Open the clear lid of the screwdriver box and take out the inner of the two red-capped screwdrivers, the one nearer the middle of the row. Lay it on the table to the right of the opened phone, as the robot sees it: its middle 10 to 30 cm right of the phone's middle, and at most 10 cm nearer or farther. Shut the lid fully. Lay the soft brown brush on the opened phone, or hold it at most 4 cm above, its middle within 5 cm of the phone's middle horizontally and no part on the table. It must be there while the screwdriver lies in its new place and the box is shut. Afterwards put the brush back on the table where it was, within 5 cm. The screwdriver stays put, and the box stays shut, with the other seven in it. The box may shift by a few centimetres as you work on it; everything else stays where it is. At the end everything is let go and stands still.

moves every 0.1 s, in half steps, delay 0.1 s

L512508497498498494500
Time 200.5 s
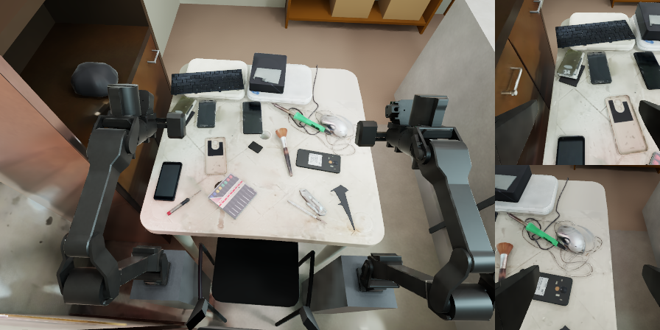C560 R591647364502565576600498498087 L438646371504563578600500495087

L522512495495496488500
L547530484487490475500
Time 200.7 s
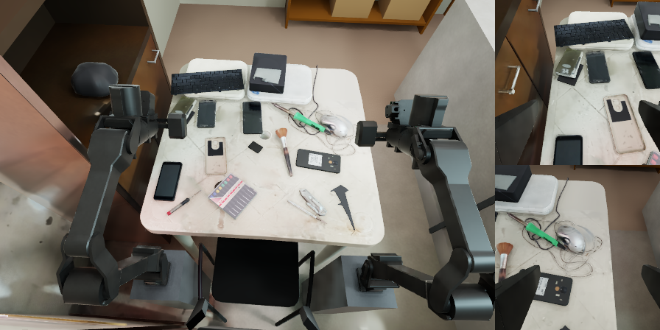C560 R591647364502565576600498498086 L441647370506564577600496496086

L569544475480486465500
L586560462474478457500
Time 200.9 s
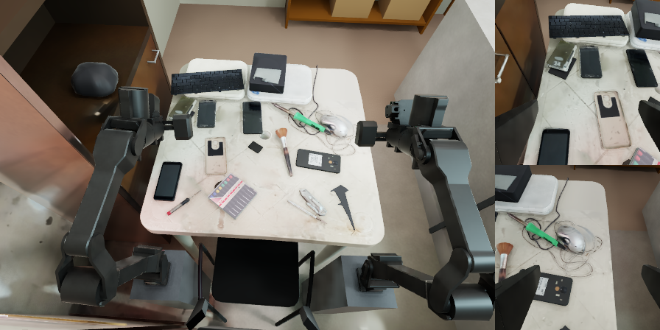C560 R591647364502565576600498498086 L447651367509568572599485502086

L592568453470474453500
L591572444468470456500
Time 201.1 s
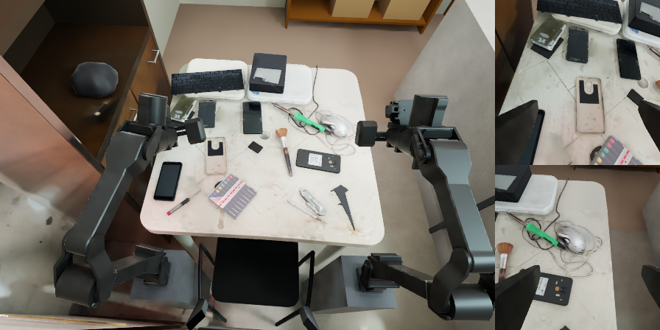C560 R591647364502565576600498498086 L457658363513574566595471513086

L587574438466468460500
L579576430466464466500
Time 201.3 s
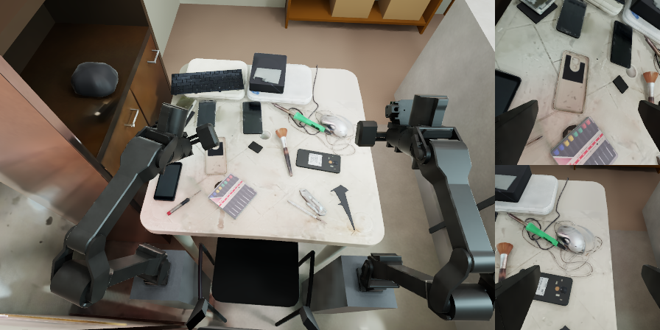C560 R591647364502565576600498498086 L466665356517579559588461527086

L575576426466462470500
L564582423469462475500
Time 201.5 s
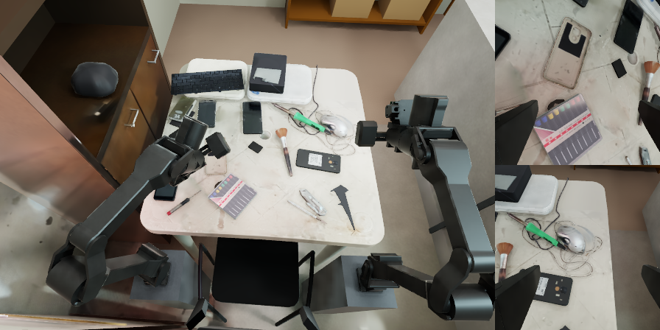C560 R591647364502565576600498498086 L471671350517583554581457539086

L556586421469460477500
L543584436477466483500
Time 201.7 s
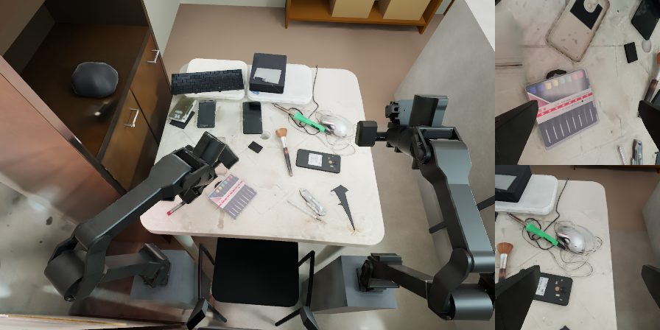C560 R591647364502565576600498498086 L478681340516588545569457558086

L530584451481472489500
L517562477492484496500
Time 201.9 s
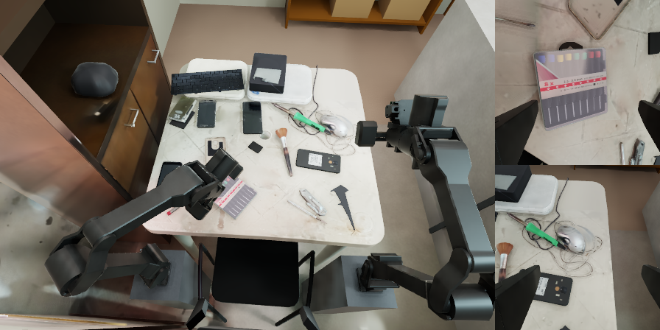C560 R591647364502565576600498498086 L482690335515590541561459568086

L508542494496494498500
L502516502
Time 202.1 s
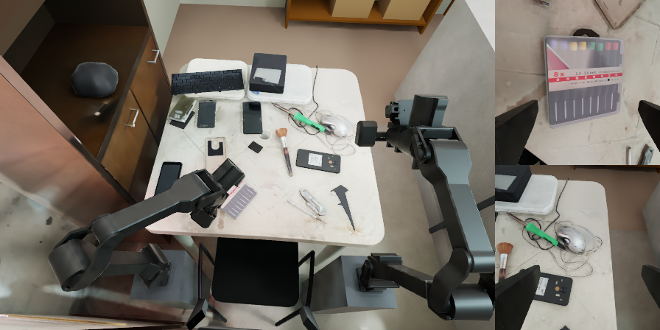C560 R591647364502565576600498498086 L482694334514590541558459571086

L500506500
hold
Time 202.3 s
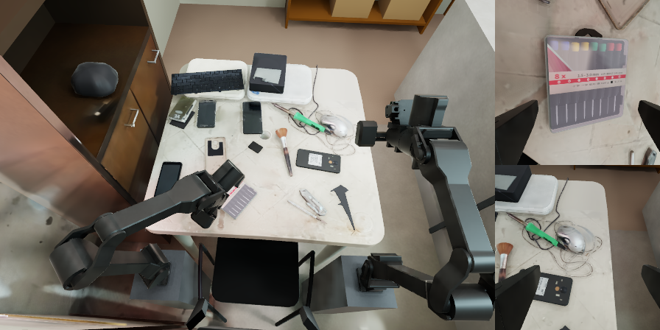C560 R591647364502565576600498498086 L482695334514591540558460571086

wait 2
L500506508
L501516514
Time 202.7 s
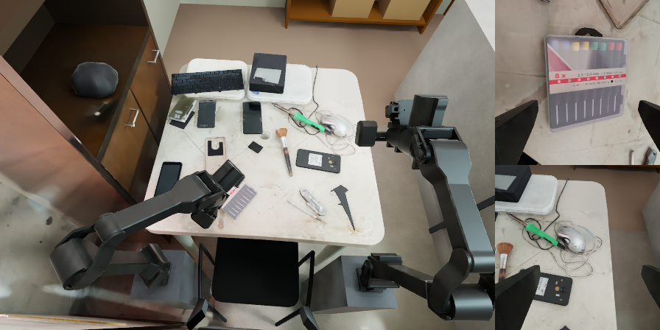C560 R591647364502565576600498498086 L482695334514590540558459571086

L501536516
L503552516500498500500
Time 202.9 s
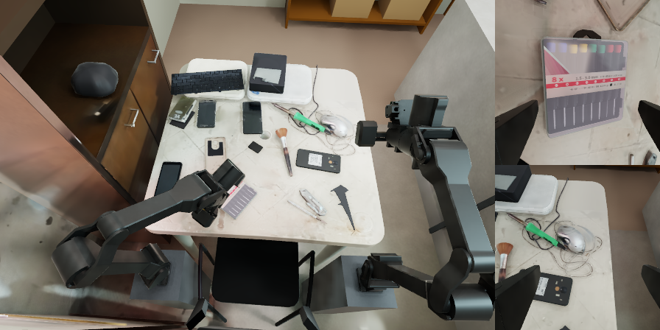C560 R591647364502565576600498498086 L482698336514590540558459571086

L502550510
L500538504
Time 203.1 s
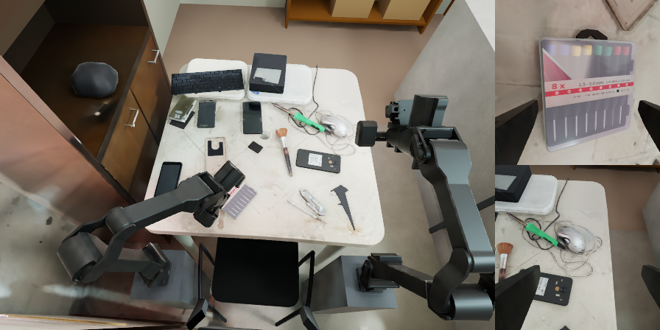C560 R591647364502565576600498498086 L483704337514590541557459571086

L500526500
L498522500
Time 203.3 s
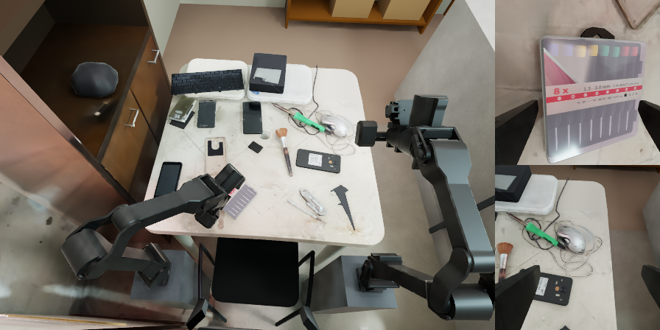C560 R591647364502565576600498498086 L483706337514590540557459571086

L502512504
L504506506
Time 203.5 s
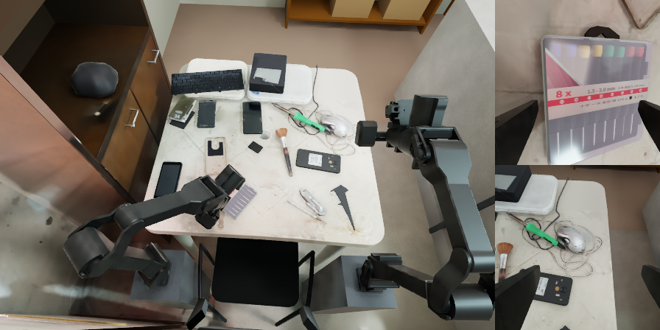C560 R591647364502565576600498498086 L482708338514590540557459571086

L508500508
L508500510
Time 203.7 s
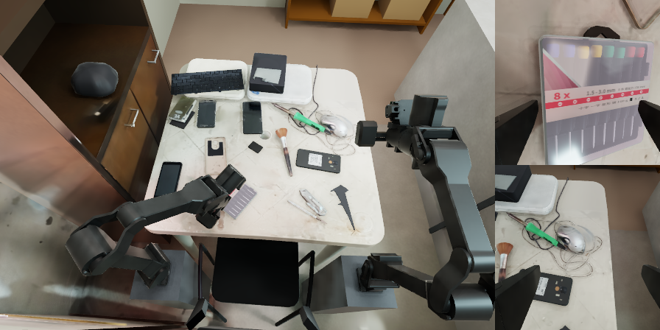C560 R591647364502565576600498498086 L483708338514590540557459571086

L506492508
L502486502
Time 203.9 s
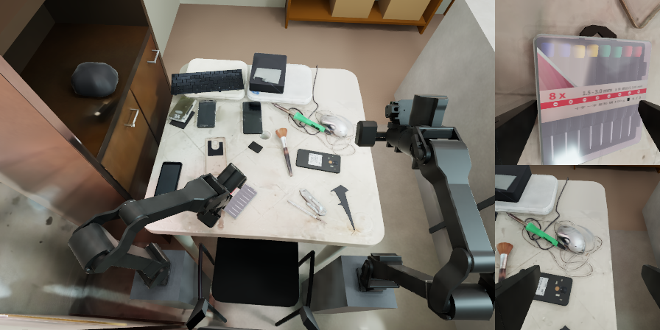C560 R591647364502565576600498498086 L484708339514590540557459571086

L502480502
L502482502
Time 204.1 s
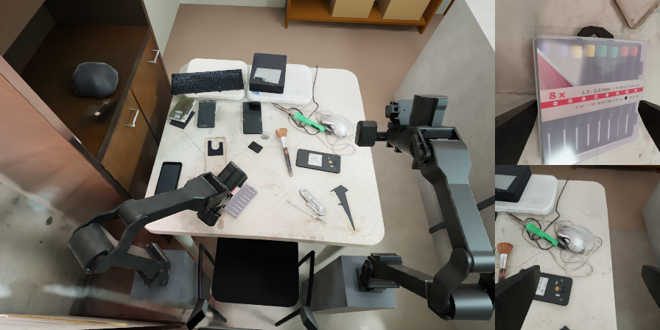C560 R591647364502565576600498498086 L484706339514591540557460571086

L504482504
L504482504
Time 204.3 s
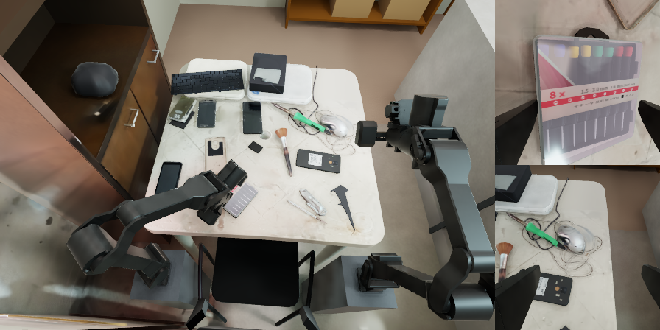C560 R591647364502565576600498498086 L484704340514591540557460571086

L502482504
L504482504
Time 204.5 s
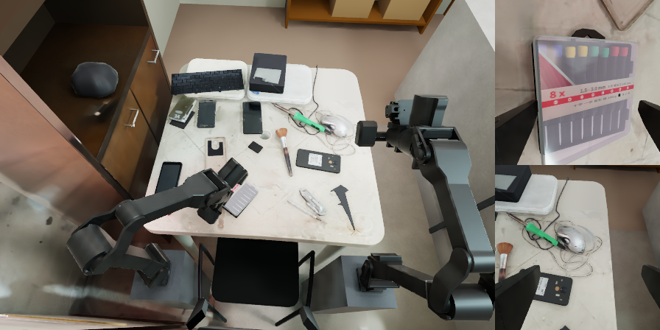C560 R591647364502565576600498498086 L485702340514590540557460571086

L504484504
L504482504
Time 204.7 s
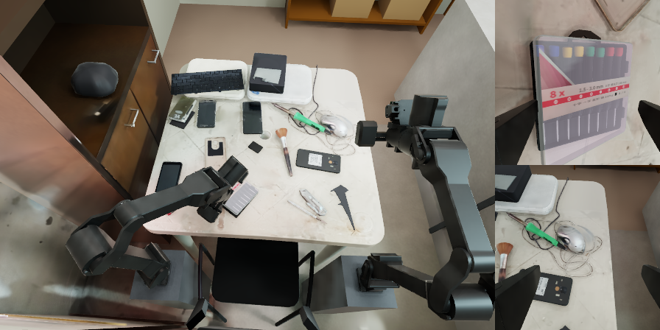C560 R591647364502565576600498498086 L485701340514590540557460571086

L504484504
L504486506
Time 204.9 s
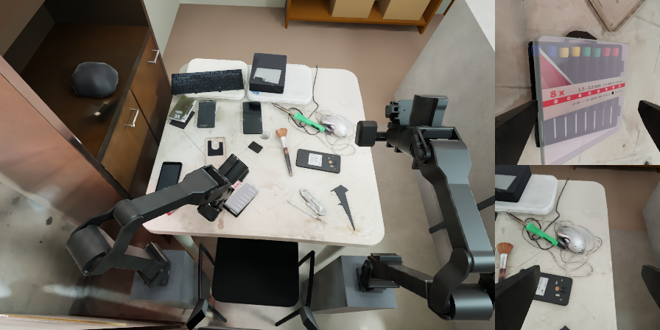C560 R591647364502565576600498498086 L485699341514590540557460571086

L502492504
L502496502
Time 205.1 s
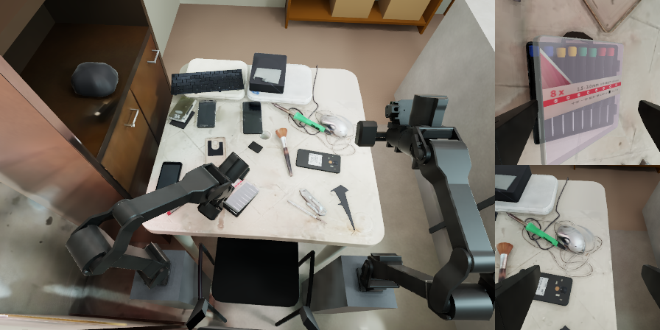C560 R591647364502565576600498498086 L486698341514590540557459571086

hold
hold
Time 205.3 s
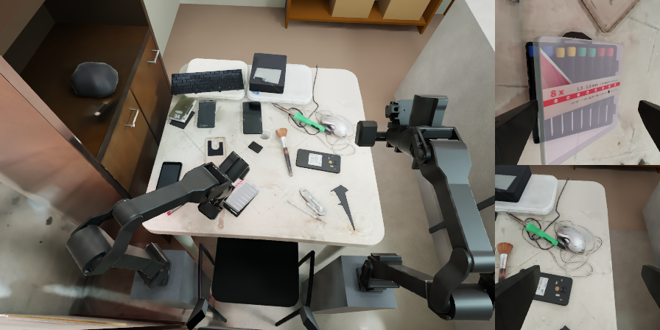C560 R591647364502565576600498498086 L486698341514590540557459571086

R500500500500500500460 L498502496
R500500500500500500460 L494504494
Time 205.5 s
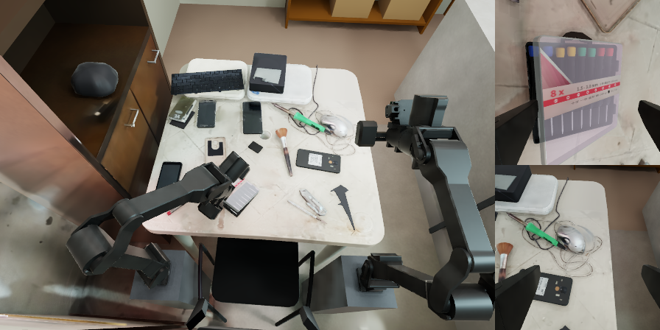C560 R591647364502565576600498498073 L486698341514590540557459571086

R500500500500500500460 L498512500
R500500500500500500460 L504520506
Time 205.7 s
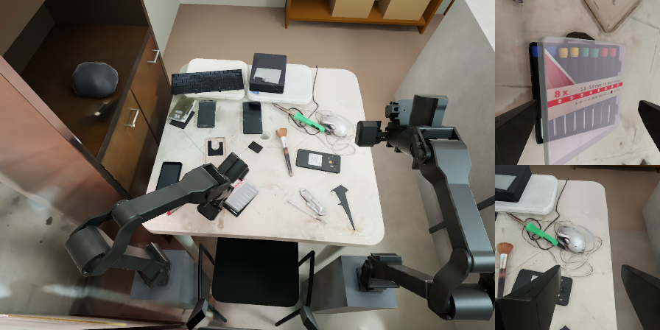C560 R591647364502565576600498498029 L485699341514590540557459571086

R500500500500500500481 L508514510
R500500500500500500494 L509506512
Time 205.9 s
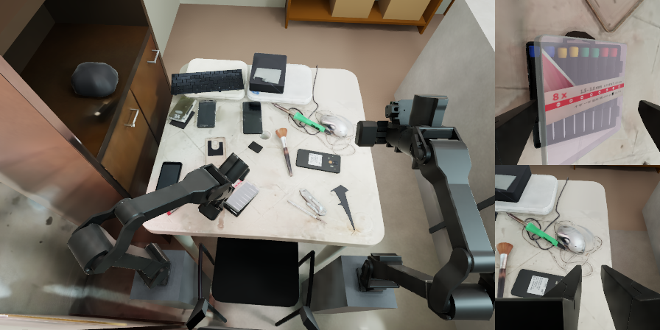C560 R591647364502565576600498498010 L486700342514590540557459571086

R502500500500500500507 L511488513
L513478513
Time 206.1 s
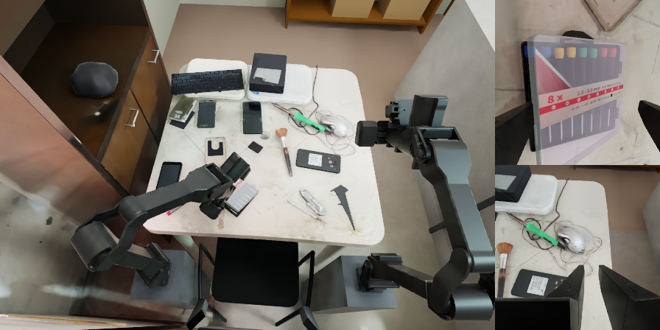C560 R591647364503565576600498498009 L487700343514590540557459571086

L513468515
L513464517
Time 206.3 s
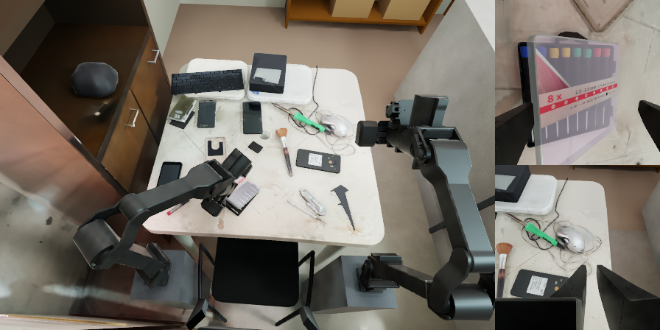C560 R591647364503565576600498498009 L488697345514590540557459571086

L515462519
L517464521
